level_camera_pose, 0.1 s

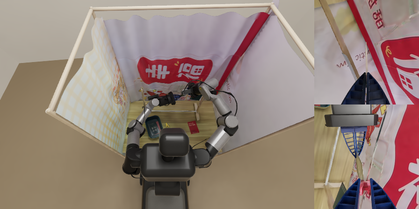R 239 999 661, -33 85 41, -23 -50 84, 16. L 191 1114 686, 89 23 40, -32 -32 89, 1. Camera 1456, -2 88 47, 100 2 0
R560750415467585541477450584016 L548778422589523540468468589001

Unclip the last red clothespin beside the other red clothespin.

R559742414466584542477449583000 L548778422589523540468468589000
